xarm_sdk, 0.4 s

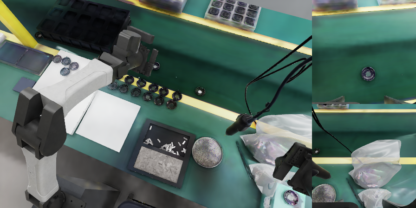R 340 -303 227, 74 1 -67, 1 -100 0, 73. L 566 225 92, 76 -9 -65, -12 -99 0, 73. Camera 151 -3 762, 38 16 -91, 38 -93 0
right.set_servo_cartesian([339.5, -302.8, 226.9, -179.7, -48.1, 0.4])
right.set_gripper_position(839)
left.set_servo_cartesian([566.5, 224.9, 92.3, -179.9, -49.5, -7.1])
left.set_gripper_position(841)

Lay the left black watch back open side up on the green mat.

right.set_servo_cartesian([339.5, -302.8, 226.9, -179.7, -48.0, 0.4])
right.set_gripper_position(846)
left.set_servo_cartesian([586.4, 213.5, 63.8, -179.3, -48.6, -9.2])
left.set_gripper_position(848)
